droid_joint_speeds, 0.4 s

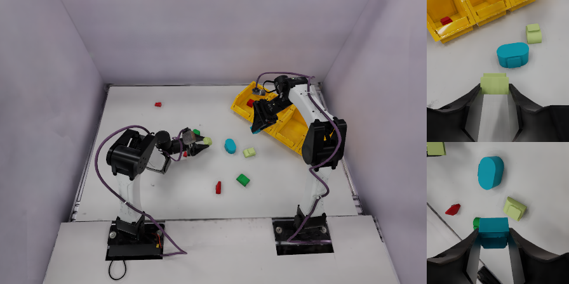R joints 7 121 109 -72 -39 -17, 381 -160 137, 1 63 -78, 45 -70 -56, 31. L joints -19 119 37 78 54 12, 357 50 70, 30 -95 -4, -94 -29 -16, 31. Camera -159 38 931, 51 -2 -86, -2 -100 1

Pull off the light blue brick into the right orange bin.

[-0.20, -0.25, -0.21, 0.06, 0.32, -0.31, 1.00, 0.00, 0.00, 0.00, 0.00, 0.00, 0.00, 1.00]
